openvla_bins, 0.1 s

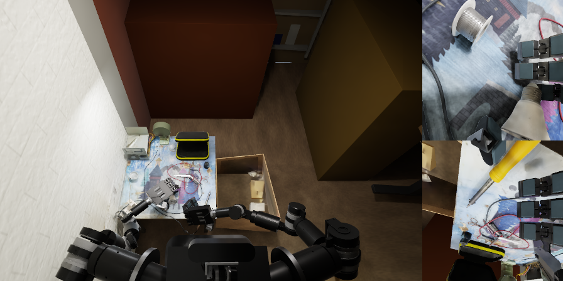R -50 416 1550, 26 -29 92, 91 40 -13, 48, tips -111 -61 134, -112 -116 135, -88 -135 136, -64 -154 127. L -263 369 1622, -14 51 85, 16 -83 53, 49, tips -109 58 136, -130 137 125, -86 134 133, -64 154 126. Camera 1588, 3 -53 -84

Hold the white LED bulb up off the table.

128 128 128 128 128 128 106 128 128 128 128 128 128 128 128 128 128 128 128 128 128 127 128 127 127 129 128 128 128 128 129 131 124 133 129 122 136 130
